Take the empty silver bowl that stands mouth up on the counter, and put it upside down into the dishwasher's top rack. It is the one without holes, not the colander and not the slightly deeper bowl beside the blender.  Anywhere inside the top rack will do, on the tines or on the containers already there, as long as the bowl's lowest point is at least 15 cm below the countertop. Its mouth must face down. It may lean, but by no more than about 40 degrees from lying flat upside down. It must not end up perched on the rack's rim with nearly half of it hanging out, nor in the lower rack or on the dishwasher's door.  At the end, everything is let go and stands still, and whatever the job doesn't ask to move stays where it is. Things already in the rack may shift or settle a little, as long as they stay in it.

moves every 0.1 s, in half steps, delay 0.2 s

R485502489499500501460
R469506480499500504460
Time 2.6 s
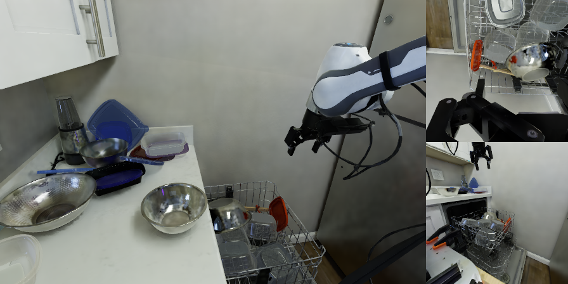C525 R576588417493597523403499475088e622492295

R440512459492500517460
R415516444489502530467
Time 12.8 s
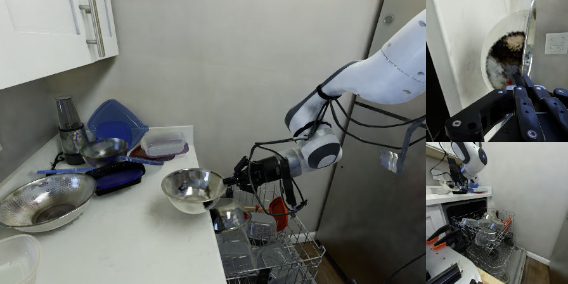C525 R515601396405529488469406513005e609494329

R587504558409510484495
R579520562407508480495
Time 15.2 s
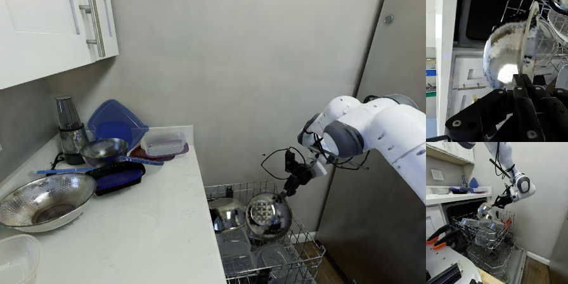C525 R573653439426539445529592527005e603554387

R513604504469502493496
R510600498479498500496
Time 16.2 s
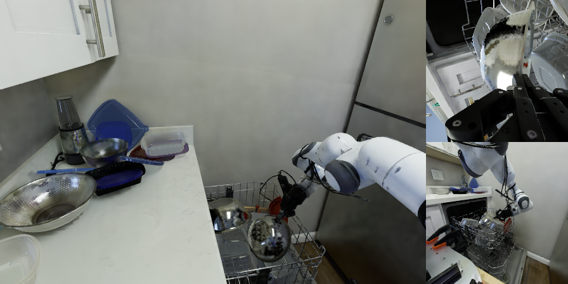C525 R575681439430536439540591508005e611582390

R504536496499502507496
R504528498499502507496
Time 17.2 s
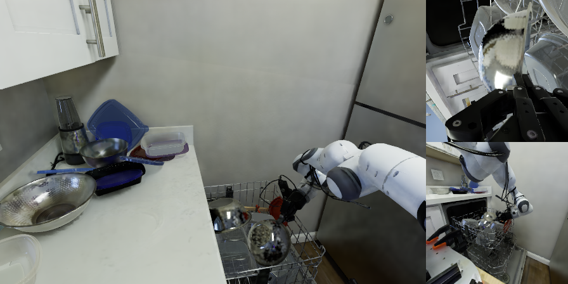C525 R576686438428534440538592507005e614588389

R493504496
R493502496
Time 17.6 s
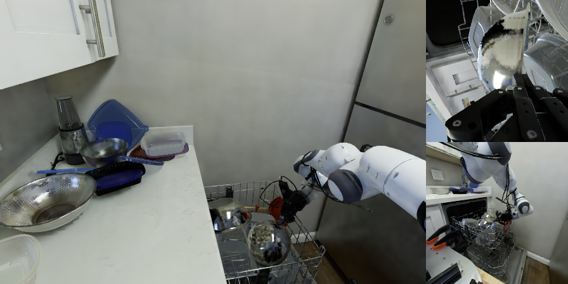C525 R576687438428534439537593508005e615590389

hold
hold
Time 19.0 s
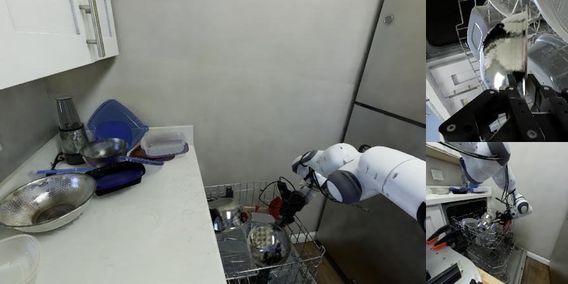C525 R575688438429535439538592508020e614590389

R503494503504500498500
R505496507508500494500
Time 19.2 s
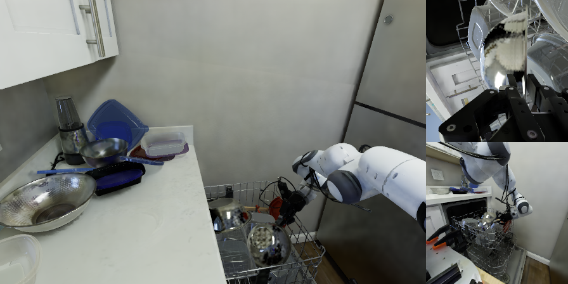C525 R575687438429534439538592507020e615590389

R509492511514500485500
R513488515519500479500
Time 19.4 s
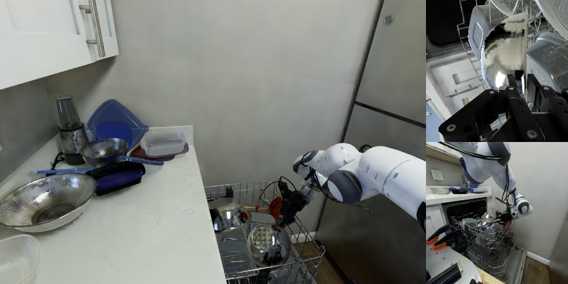C525 R576687438429534439538592507020e615590389

R519470518527500471540
R523454516534498466540
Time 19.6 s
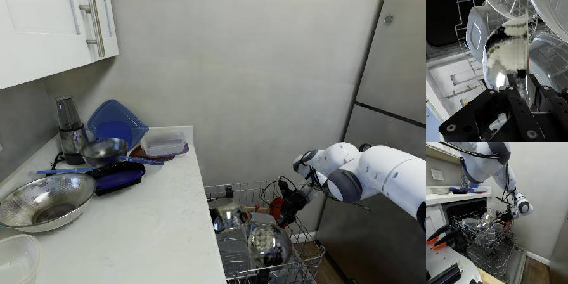C525 R577687440430539440542590509020e613587389

R527426512531498469540
R531402504526496472540
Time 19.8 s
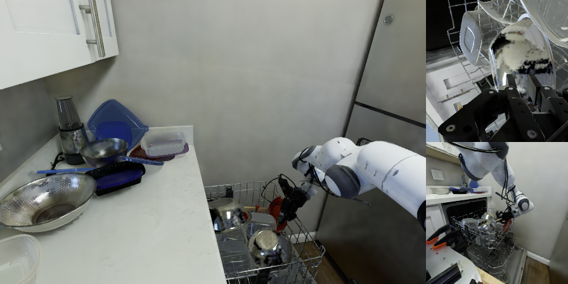C525 R579686444433548444549586515031e609580390

R532392494519496482540
R532394492514498488540
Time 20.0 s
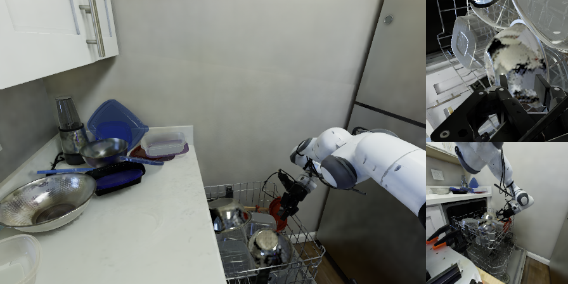C525 R580680447437557447555581520048e604571390

R529416486510498495532
R523438483507498498523
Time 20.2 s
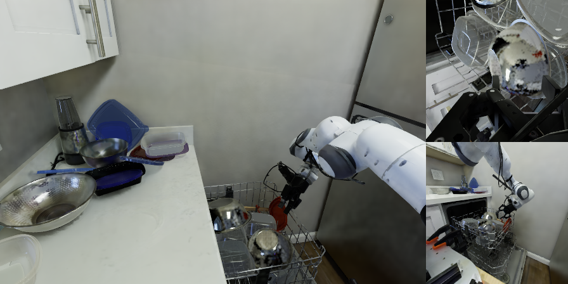C525 R582672448440561448558578523065e602563389

R515466478504496498515
R507484474503496500506
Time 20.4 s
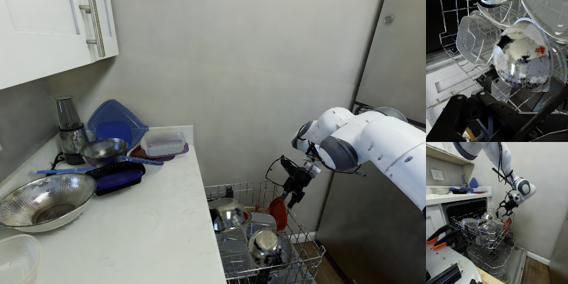C525 R584666449439562450559577523082e602558388

R505494474503494500500
R502496474503494500500
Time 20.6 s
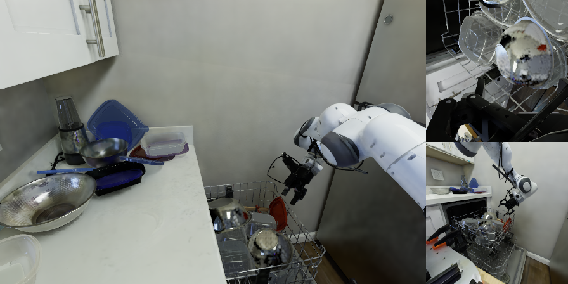C525 R585664449439562450559577523088e602557388

R500496479503494500500
R500494479503494500500
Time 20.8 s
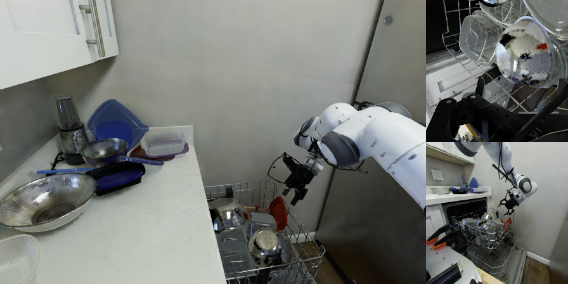C525 R585665449439562450560577523088e602556388

R499494483
R499496486
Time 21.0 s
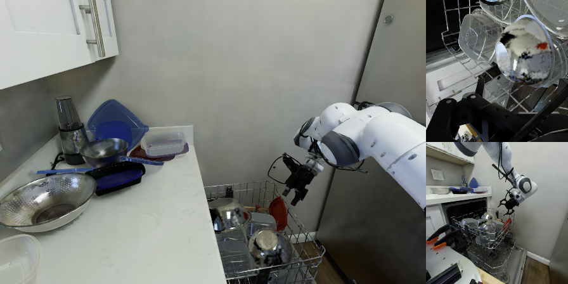C525 R585664448440562449559577524088e601556387

R501500493
R501502496
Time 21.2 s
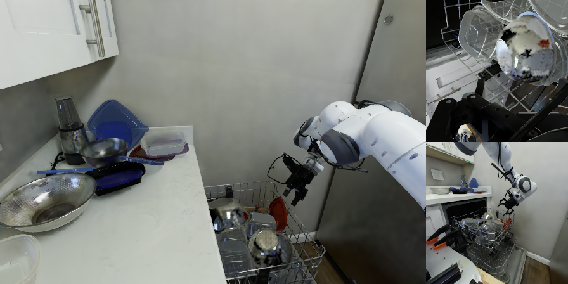C525 R585664447441562449559577525088e601554387

R503504500
R501504501
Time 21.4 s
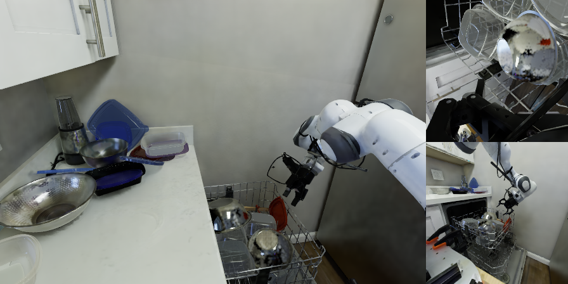C525 R585664446441562449559577525088e601553387

R502502504
R500502506
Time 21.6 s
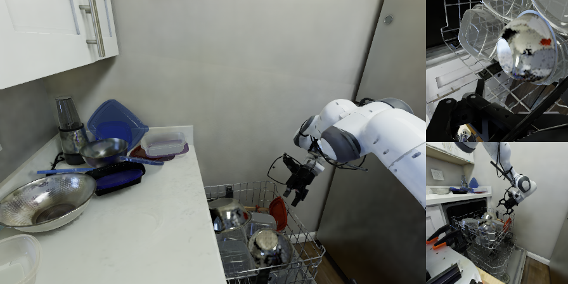C525 R585664446441562449559577525088e600553387

R500500506
R500500506
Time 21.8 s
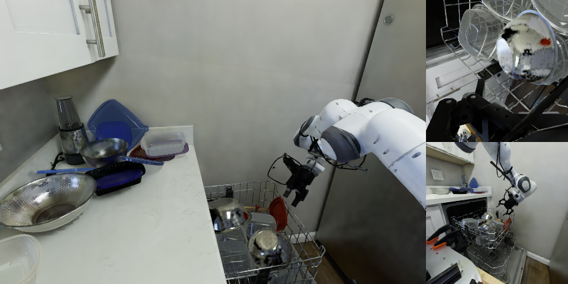C525 R585664446441562449559577525088e601553387

R500500506
R500500506
R500500506
R499500504
R500502503
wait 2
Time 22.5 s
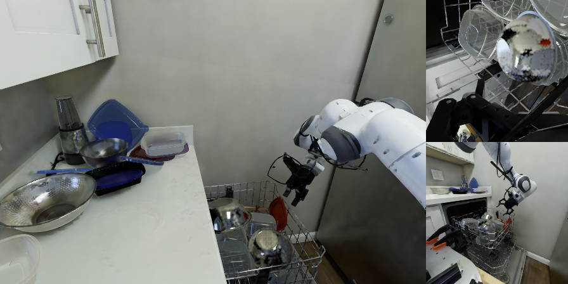C525 R585664446440562449559577526088e601553387

hold
hold
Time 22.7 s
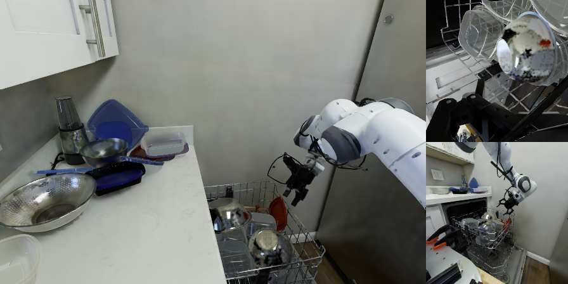C525 R585664446440562450559577526088e601553387

hold
hold
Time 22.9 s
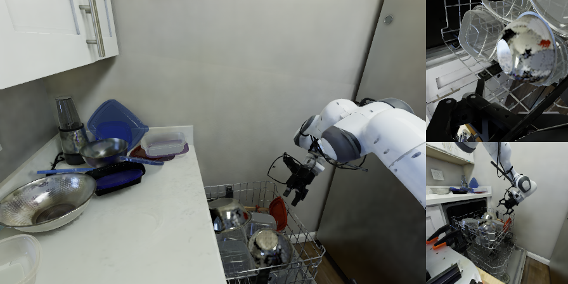C525 R585664446440562450559577526088e601553387

hold
hold
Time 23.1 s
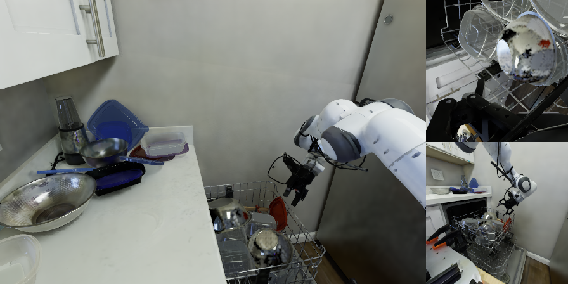C525 R585664446440562449559577526088e601553387

done
